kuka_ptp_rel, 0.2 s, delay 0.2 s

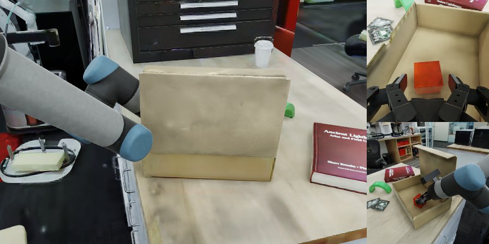R joints -157 -55 101 -176 -115 27, 663 319 71, 70 -16 -69, -22 -98 0, 68. Camera 336 -369 574, 36 77 -53, 91 -42 0

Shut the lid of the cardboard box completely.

PTP_REL {A1 1.38, A2 -0.38, A3 0.36, A4 0.31, A5 -3.05, A6 2.47}
GRIP(54.8)
